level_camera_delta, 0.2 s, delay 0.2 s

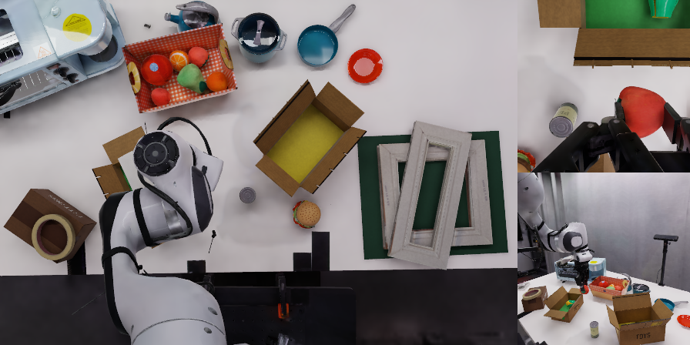R -143 975 64, 1 100 0, -45 0 89, 40. Camera 1165, 2 100 6, 100 -2 0

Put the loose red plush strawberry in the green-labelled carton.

R505495488499500499461
